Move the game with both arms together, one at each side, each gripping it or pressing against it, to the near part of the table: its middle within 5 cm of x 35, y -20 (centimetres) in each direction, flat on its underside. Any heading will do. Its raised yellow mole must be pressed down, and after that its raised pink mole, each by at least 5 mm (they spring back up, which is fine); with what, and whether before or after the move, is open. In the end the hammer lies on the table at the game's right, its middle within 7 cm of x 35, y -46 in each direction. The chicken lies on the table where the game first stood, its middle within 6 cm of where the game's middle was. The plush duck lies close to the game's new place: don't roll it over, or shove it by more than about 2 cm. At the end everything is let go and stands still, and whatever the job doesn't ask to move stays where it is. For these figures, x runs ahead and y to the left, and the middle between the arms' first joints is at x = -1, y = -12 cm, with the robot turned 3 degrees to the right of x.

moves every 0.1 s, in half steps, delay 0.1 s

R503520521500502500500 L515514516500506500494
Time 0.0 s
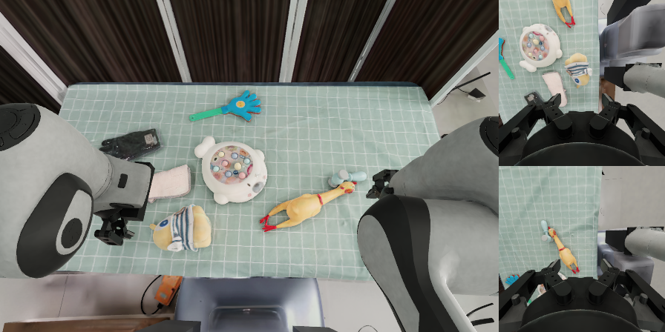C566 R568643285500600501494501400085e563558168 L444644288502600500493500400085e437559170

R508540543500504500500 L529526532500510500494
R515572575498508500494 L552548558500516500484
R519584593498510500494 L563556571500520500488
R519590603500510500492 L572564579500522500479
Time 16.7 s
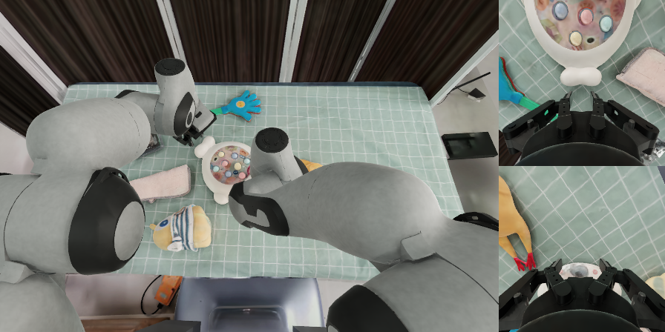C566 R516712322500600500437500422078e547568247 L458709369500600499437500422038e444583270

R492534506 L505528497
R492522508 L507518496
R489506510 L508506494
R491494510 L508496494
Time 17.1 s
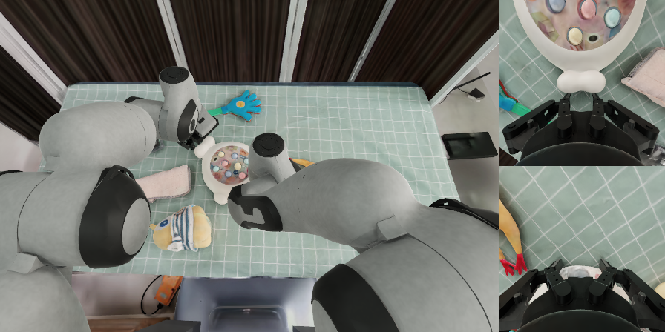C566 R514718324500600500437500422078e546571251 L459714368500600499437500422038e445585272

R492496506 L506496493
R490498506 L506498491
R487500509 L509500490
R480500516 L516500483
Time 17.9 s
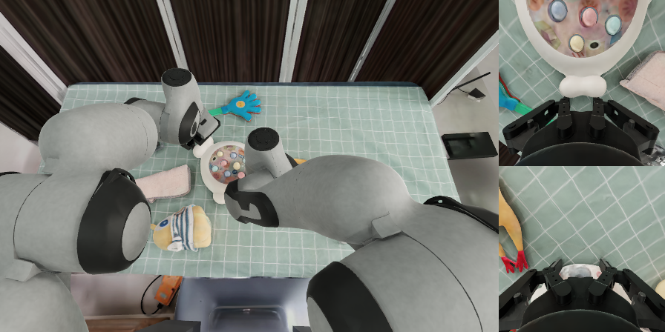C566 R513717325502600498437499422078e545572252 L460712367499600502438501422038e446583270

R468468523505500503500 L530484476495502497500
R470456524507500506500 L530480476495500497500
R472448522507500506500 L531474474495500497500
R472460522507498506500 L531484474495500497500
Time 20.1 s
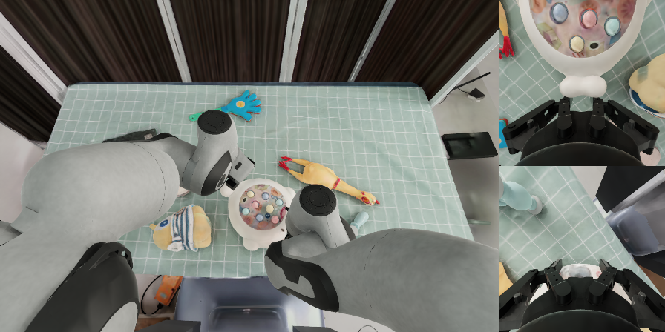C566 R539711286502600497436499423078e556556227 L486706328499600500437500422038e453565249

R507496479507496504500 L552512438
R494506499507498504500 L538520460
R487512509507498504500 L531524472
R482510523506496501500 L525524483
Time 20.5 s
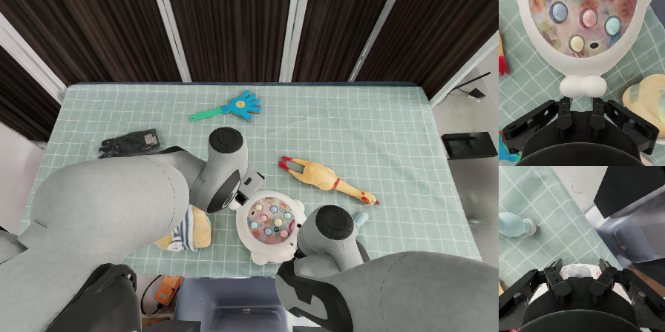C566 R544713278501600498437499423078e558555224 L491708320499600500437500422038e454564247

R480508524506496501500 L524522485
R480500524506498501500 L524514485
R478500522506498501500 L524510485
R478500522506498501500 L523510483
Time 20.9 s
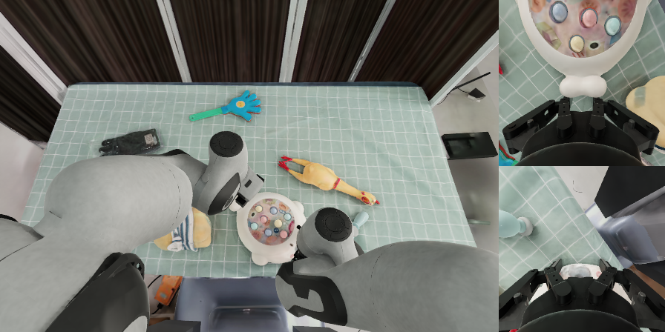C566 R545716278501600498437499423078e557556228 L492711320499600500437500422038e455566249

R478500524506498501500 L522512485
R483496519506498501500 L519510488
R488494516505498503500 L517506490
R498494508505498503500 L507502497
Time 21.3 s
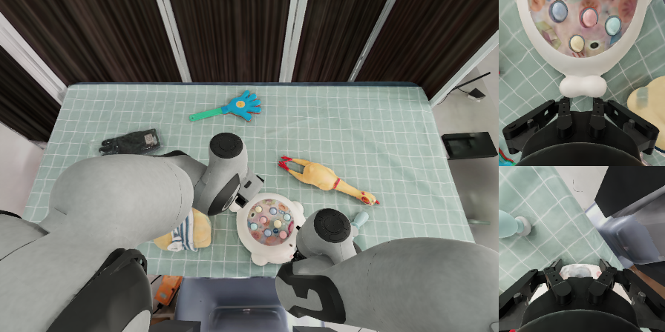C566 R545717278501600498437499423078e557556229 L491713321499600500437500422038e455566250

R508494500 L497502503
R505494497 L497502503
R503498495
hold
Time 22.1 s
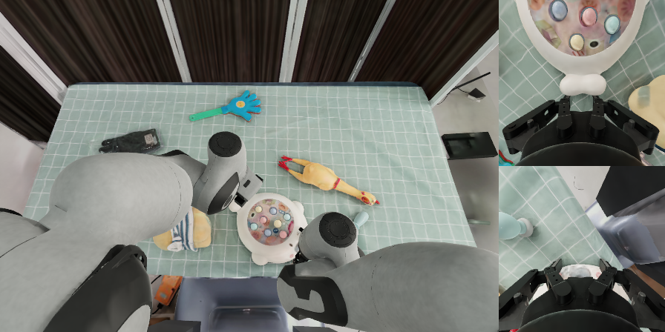C566 R545716278500600500437500422078e558556227 L491713321500600500437500422038e455566250

R510448494 L492446508
R509404496 L483404502
R504382501 L480386491
R514402553498496500500 L450394470500498500515
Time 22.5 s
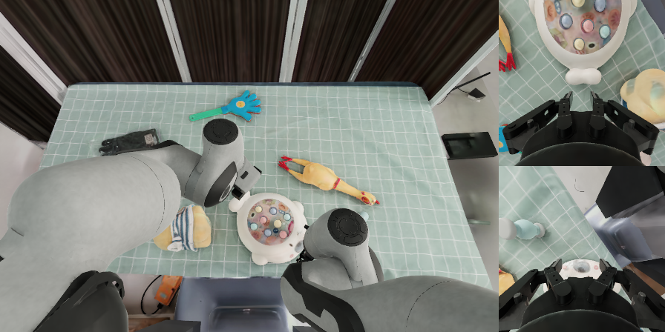C566 R547703278499600501437500422078e561552213 L489700322500600500437500422038e452561242

R526436597498494500500 L419414458500498500515
R540480635496494499500 L393430448500500500526
R538494636496494499500 L391428447500502500516
R532492635499494498500 L399428449500502500526
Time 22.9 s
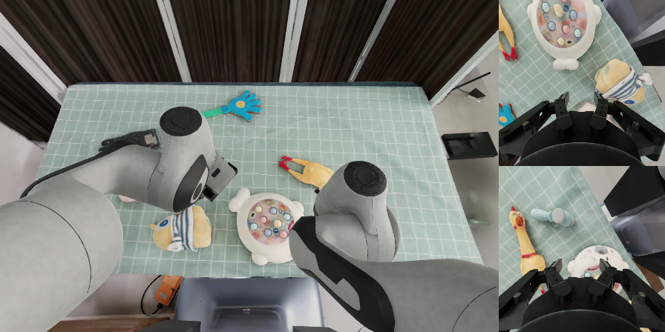C566 R552692298499600501440500420078e563552211 L472681315499600500438500422056e444553221

R534490635499494498500 L404436453500500498519
R534490627498494500506 L428456464500500498516
R531492618498494500506 L451468474500500500506
R522492588 L480486487500500502506
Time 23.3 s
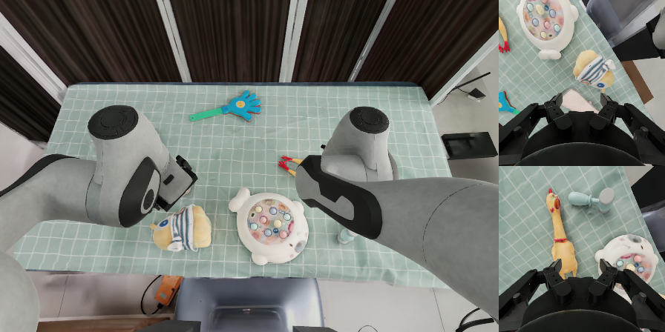C566 R559690325500600501444501417082e562557230 L454669306500600500438500422082e439551202

R514494563498498500500 L493496496
R507496524
R504498507
hold
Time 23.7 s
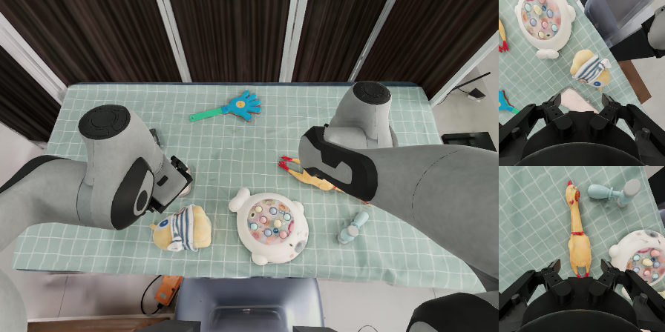C566 R562690336500600500445500416084e562560239 L453668305500600500438500422085e439551200

hold
hold
hold
hold
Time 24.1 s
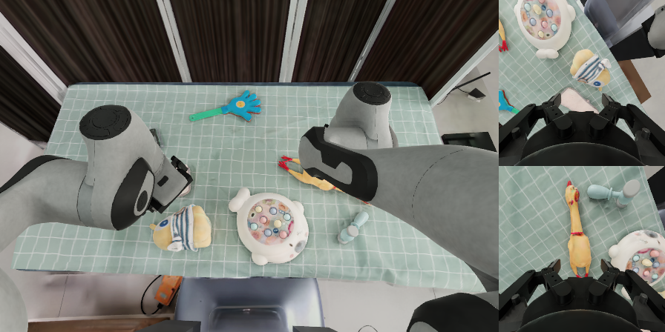C566 R562690336500600500445500416084e562561239 L453668305500600500438500422085e439551200

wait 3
R503522503500498500500
R507546506500496500500
R506576508
R504584509
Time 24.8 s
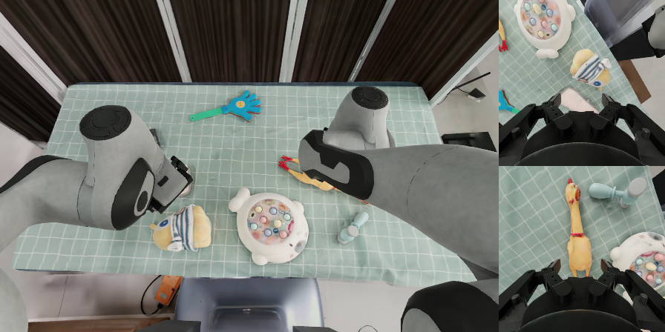C566 R563696336500600499447500415084e562562242 L453668305499600500438500422085e439551200

R501566506
R499548506
R499536504
R499538504
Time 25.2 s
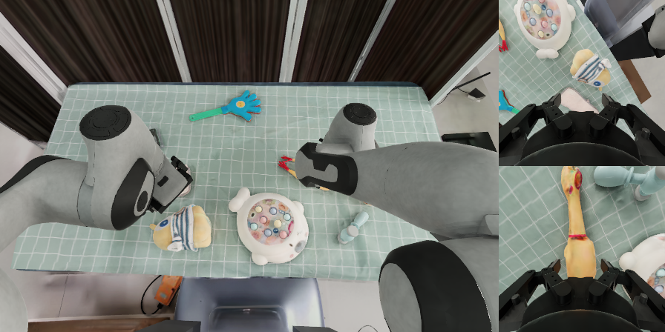C566 R563708336500600500447500415084e562568250 L453668305499600500438500422085e439551200

R499526504501498502460
R499508506501498502460
R499496504500500500460
R498498501500500500460
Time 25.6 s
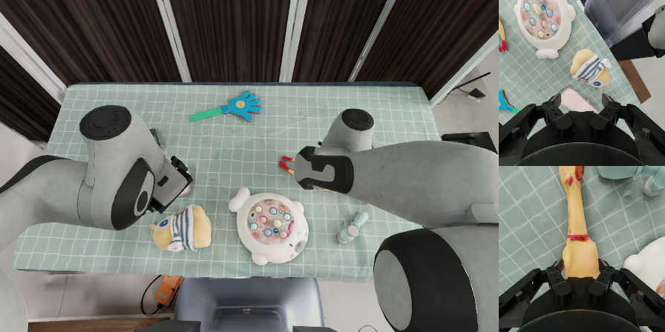C566 R563712337500600500447500415068e562570253 L453668305499600500438500422085e439551200

R498502500500500500460
R498504500500500500460
R498474500500500500460
R498446500500500500460
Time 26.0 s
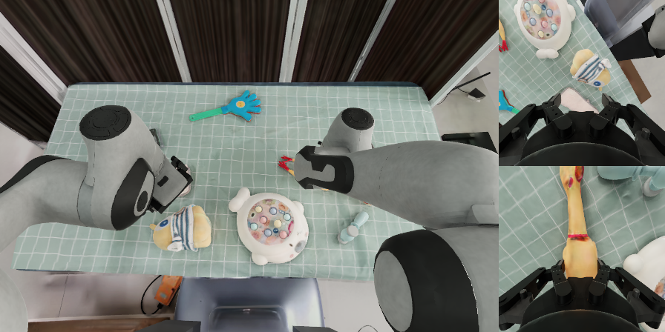C566 R563712337500600500447500415060e562569252 L453668305499600500438500422085e439551200

R500428500
R502436499
R502474499
R502494499
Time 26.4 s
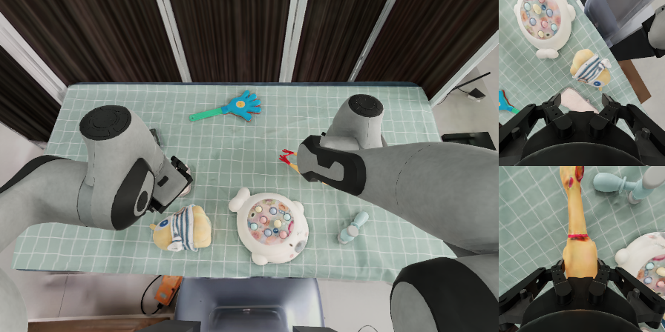C566 R563700337499600500447500415060e562564246 L453668305499600500438500422085e439551200

hold
hold
hold
hold
hold
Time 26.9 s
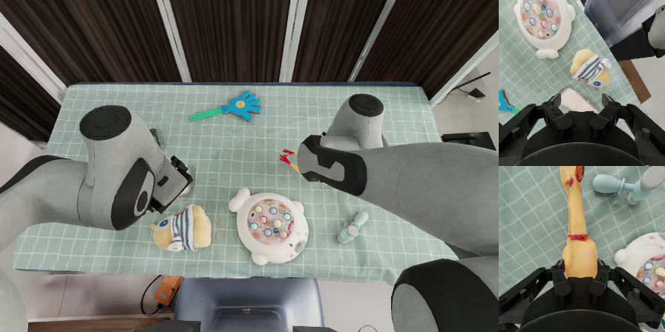C566 R563700337500600500447500415060e562564245 L453668305499600500438500422085e439551200

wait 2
R474500504
R449500508500498500490
R409500518500494500490
R394500522500494500490
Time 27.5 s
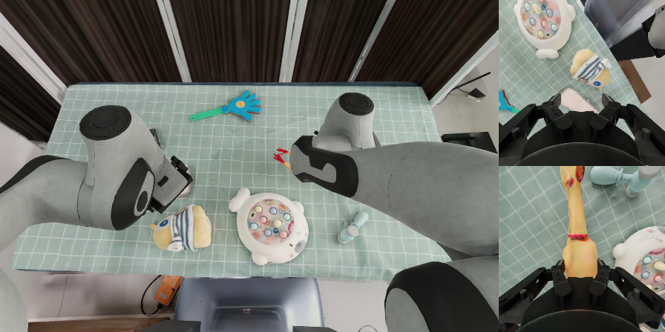C566 R555699338500600501449500414060e560565246 L453668305499600500438500422085e439551200

R381500525498494500490
R377502526498492500490
R376502528498492500490
R378502529500492500490
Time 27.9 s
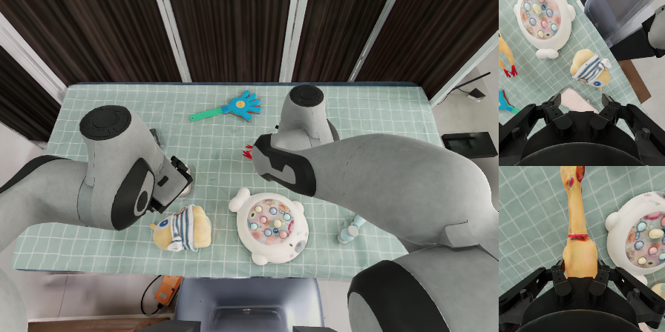C566 R530699343500600500454500411060e552568249 L453668305499600500438500422085e439551200

R377500526500492500490
R376500528500494500490
R376502528498492500490
R378502529498490500490
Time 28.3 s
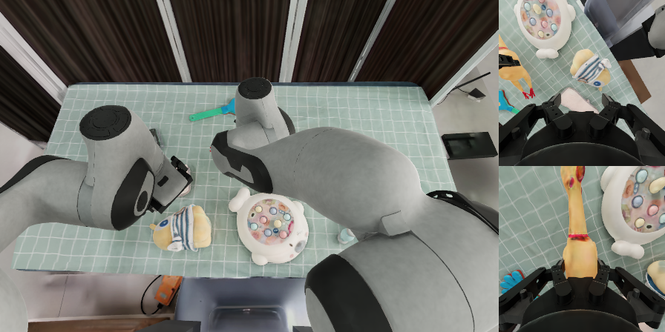C566 R504699348500600501459501409060e544575254 L453668305499600500438500422085e439551200

R404522522
R430544516
R473554510
R490546508
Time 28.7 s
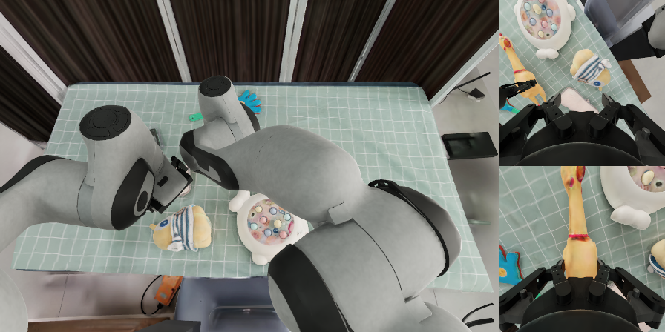C566 R485705351500600500462500407060e536584260 L453668305499600500438500422085e439551200

R501524502
R500518502
R500514502
R500514502
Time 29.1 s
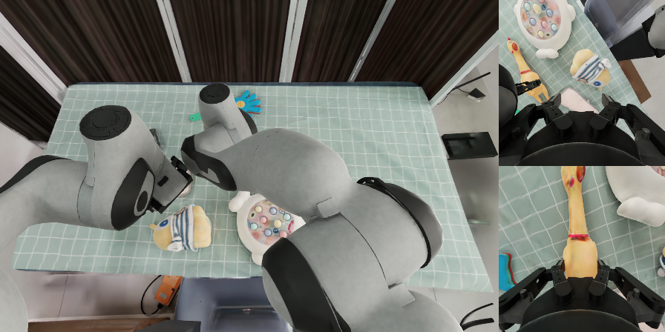C566 R485710352500600500462500407060e534588262 L453668305499600500438500422085e439551200

R500508502500500500525
R500504502500500500525
R500502502500500500525
R500502502500500500519
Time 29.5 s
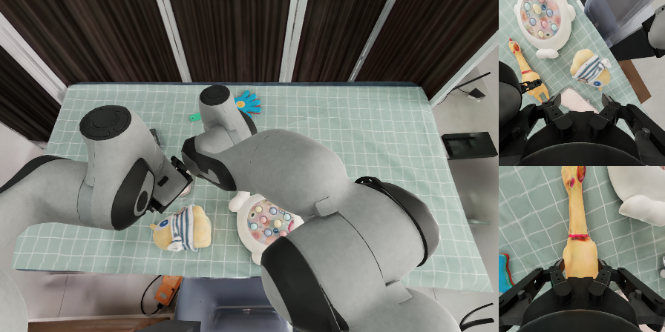C566 R485712352500600500462500407070e534588262 L453668305499600500438500422085e439551200

R500502500500500500510
R500502500
hold
hold
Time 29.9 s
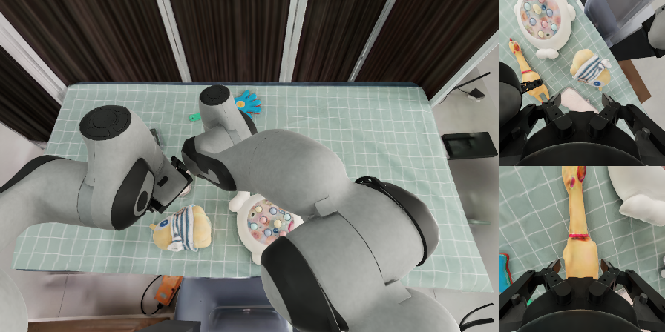C566 R485712352500600500462500407085e534588262 L453668305499600500438500422085e439551200

hold
R498474500
R498448500
R506406491
R512388482
R529388457
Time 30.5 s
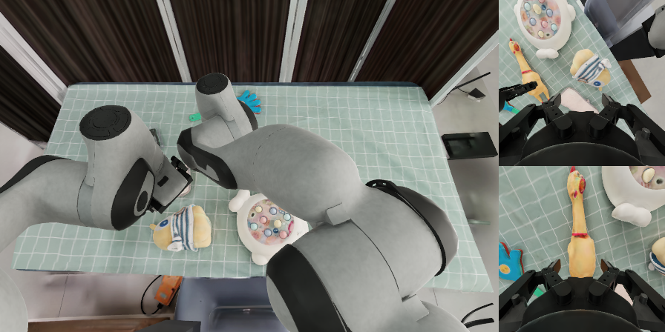C566 R485699352501600501462501407084e536582258 L453668305499600500438500422085e439551200

R541396438
R550414428
R547422433
R534446451
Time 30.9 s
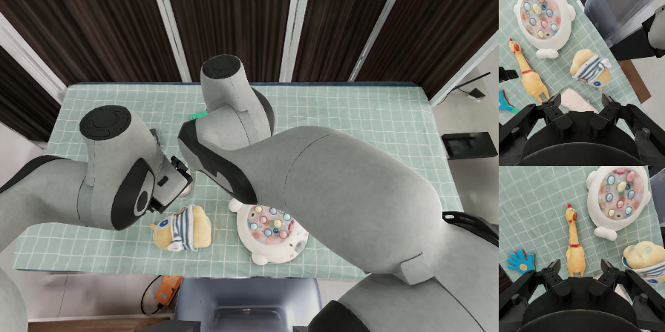C566 R494678341501600501462501408084e543567244 L453668305499600500438500422085e439551200

R525462463
R510484482
R502496492
hold
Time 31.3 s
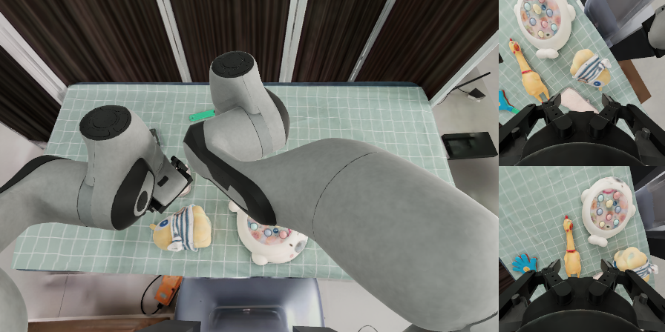C566 R498670335501600501462501407084e547561236 L453668305499600500438500422085e439551200

hold
hold
hold
hold
hold
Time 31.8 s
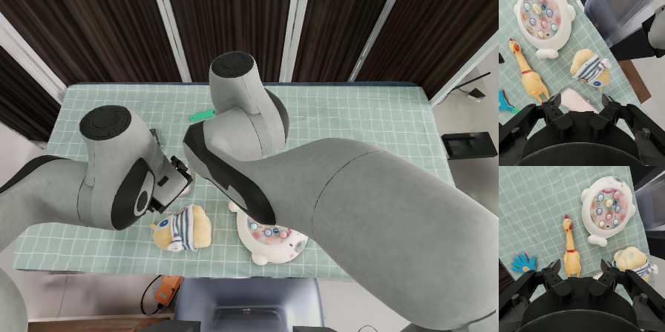C566 R498671335500600500462500407084e547561237 L453668305499600500438500422085e439551200

hold
hold
hold
hold
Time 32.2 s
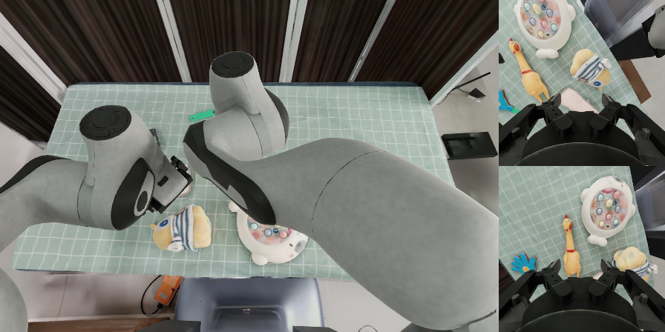C566 R498671335500600500462500407084e547561237 L453668305499600500438500422085e439551200

hold
hold
hold
hold
